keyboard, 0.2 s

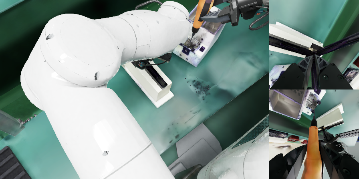R 203 586 501, -82 57 7, -9 0 -100, 35. L 23 716 428, -21 94 28, -87 -31 39, 13. Camera 860, 0 92 39, 100 0 0

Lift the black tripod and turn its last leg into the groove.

R> x35 L> q1 x13
